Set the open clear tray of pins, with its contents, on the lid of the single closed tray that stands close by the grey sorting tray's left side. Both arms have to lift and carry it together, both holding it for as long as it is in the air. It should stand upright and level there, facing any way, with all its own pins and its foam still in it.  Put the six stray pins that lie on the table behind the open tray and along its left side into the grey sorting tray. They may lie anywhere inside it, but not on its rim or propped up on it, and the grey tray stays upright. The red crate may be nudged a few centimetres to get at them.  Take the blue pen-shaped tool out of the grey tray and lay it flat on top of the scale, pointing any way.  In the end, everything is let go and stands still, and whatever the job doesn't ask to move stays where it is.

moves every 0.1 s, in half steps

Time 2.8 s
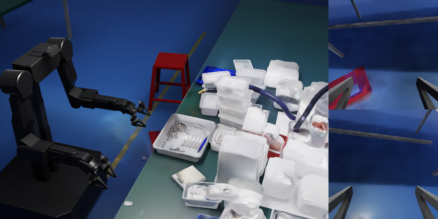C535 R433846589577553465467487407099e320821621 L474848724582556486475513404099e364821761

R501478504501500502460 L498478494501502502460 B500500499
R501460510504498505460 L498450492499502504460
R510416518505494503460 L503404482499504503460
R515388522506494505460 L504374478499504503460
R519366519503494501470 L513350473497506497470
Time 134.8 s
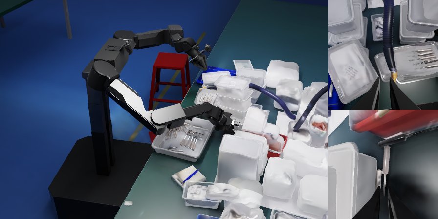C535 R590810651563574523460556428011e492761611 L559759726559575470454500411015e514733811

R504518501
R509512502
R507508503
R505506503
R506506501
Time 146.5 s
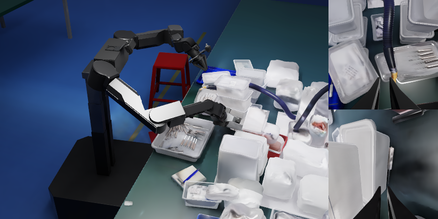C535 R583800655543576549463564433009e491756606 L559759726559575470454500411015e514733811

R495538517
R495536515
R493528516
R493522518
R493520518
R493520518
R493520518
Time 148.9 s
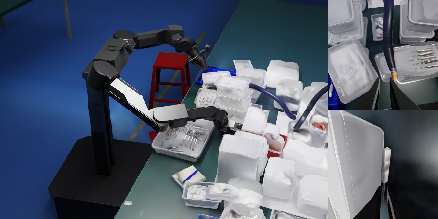C535 R586812660539577551463564432009e495760614 L559759726559575470454500411014e514733811

R500506502
R500508502
R500512502
R498512500
R498512500
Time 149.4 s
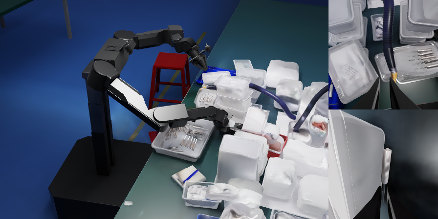C535 R586812661540576551464564432009e495761615 L559759726559575469454500411014e514733811

R498512500
R498512500
R498512500
R498512500
R498510500
R498510500
R498510500
R498510500
R498510500
R498510500
R498510500
R498512500
R498512502
R498512502498500502490
R498512500498500502490
R496508503
R496508503
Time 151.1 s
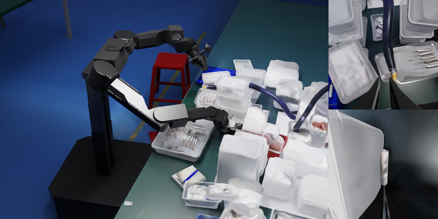C535 R586813660540576551464564432002e495761615 L559759725559575469454500411014e515733811

R496508503
R496508503
R496508503
R496508503
R496508503
R496508503
R496508503
R496508503
R496508503
R496508503
R496508503
R496508503
R496508503
R496508503
R493496495
R489482486
R487458474
R488438460500498500498
R493414454
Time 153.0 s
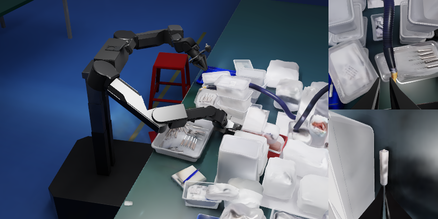C535 R583811656536579550460561432002e493759611 L559759726559575470454500411014e514733811

R501392461500496492498
R486386470498492492498
R470396471493492497498
R448430486486490501498
R437456502480488502498
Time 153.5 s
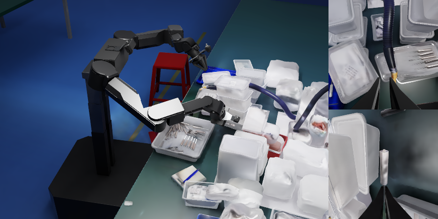C535 R575796650531583546460555427002e489750602 L559759726559575470454500411014e514733811

R426472516480484504498
R427472514478486502498
R428468508478486500498
R427468510478486500498
R427472510478486502498
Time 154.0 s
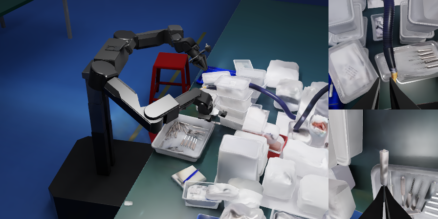C535 R558796652522592532462538416002e486746597 L559759726559575470454500411014e514733811

R425474513478486502498
R428476508478486502498
R430492507480484502498
R438508504480486500498
R452508503486490501498
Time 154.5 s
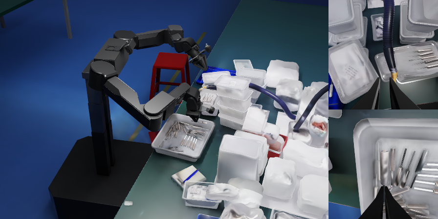C535 R540799655513598515469518407002e485741596 L559759726559575470454500411014e514733811

R480514500495494497498
R503520495503496495498
R503530493
R504522487
R509510484
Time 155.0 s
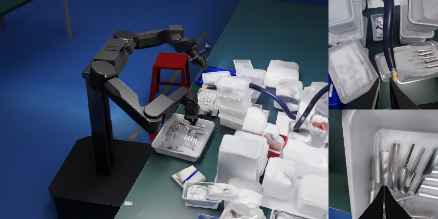C535 R539805656513598516473519405002e485745597 L559759726559575470454500411014e514733811

R509508486501502496498
R506510489
R506508489
R508508486502502500498
R506512487
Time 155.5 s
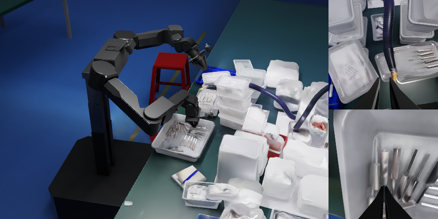C535 R540809656514598517474520405002e485747597 L559759726559575470454500411014e514733811

R506506489
R506498491502502498514
R506494491502502498508
R504492491502502498505
R504490491
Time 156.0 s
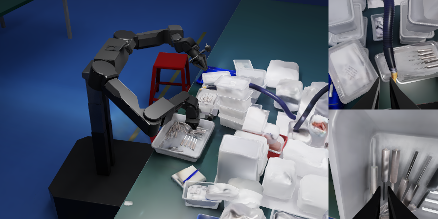C535 R540811656513598517474520406010e485748597 L559759726559575470454500411014e514733811

R504490491
R504490491
R504492491
R503494493
R502494498
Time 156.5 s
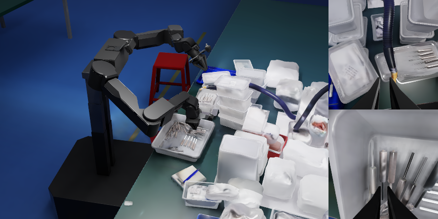C535 R540810655514597518474521406010e484748596 L559759726559575470454500411014e514733811

R502496498
hold
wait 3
R509476496494494499500
R517454493489488498500
R536428487482480493500
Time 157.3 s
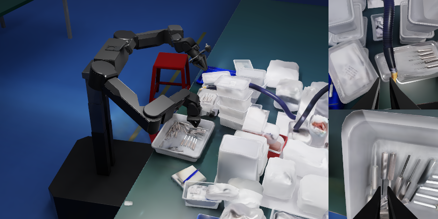C535 R542804654514598515480518404010e485743596 L559759726559575470454500411014e514733811

R542426484478476494500
R541458482476474494500
R537486491476472492500
R529506490475472495500
R527508491475470495500
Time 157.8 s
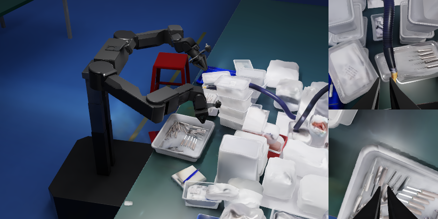C535 R551796649519598500506499400010e489729599 L559759726559575470454500411014e514733811

R535498489476472490500
R533498490478472490500
R533500492480470490500
R533500492479470488500
R533500490479472486500
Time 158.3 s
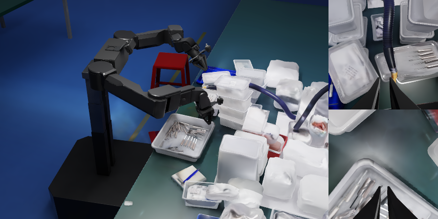C535 R558796646530595491529482406010e490725602 L559759726559575470454500411014e514733811

R531500492481470485500
R531500492481470485500
R530498486483472485500
R532498486483472485500
R531498482483472485500
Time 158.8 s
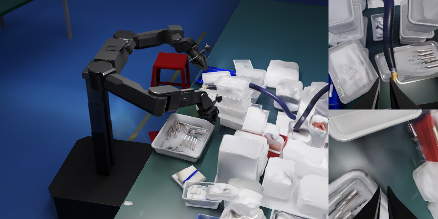C535 R566796646549587490552461424010e490723602 L559759726559575470454500411014e514733811

R530500478485472485500
R530498474486474482500
R528498468488474482500
R529500470489474484500
R529500470488476482500
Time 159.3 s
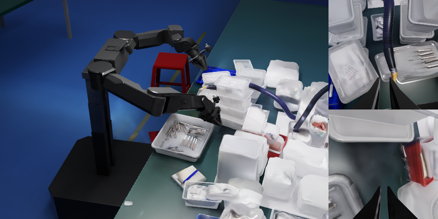C535 R573795644565576499563445445010e489722601 L559759726559575470454500411014e514733811

R530498474488474482500
R537506468491474483500
R551508460491478483500
R560520452492492491500
R565534455e528534529
